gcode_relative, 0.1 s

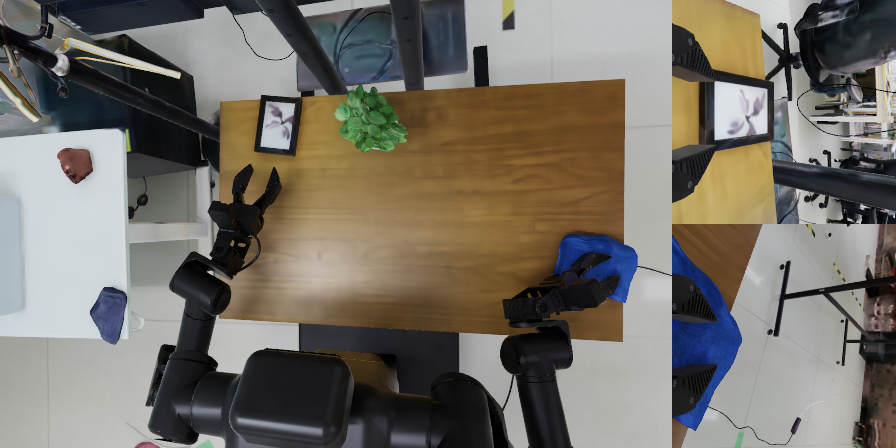R 213 -579 42, 32 -77 -55, -92 -39 1, 41. L 443 233 81, 86 -12 -50, -13 -99 0, 61. Camera 310 -182 1126, 0 21 -98, 1 -98 -21

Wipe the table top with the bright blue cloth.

T1 G91 G1 X23.0 Y0.1 Z-0.1 A0.0 B-0.3 C1.3 S40.3
T2 G91 G1 X0.0 Y0.0 Z0.0 A0.0 B0.0 C0.0 S60.0
